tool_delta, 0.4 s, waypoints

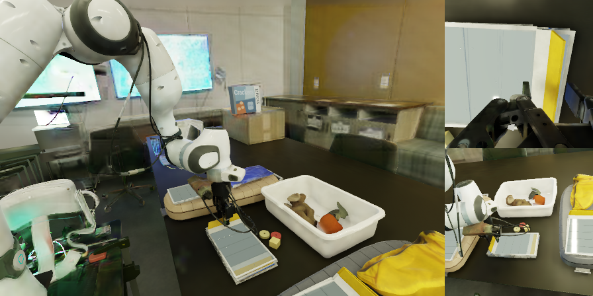R -29 490 696, 1 100 -1, -44 2 90, 45. Camera 546, -2 29 96, 100 7 0

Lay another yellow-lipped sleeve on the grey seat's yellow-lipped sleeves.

R498506509498501502501
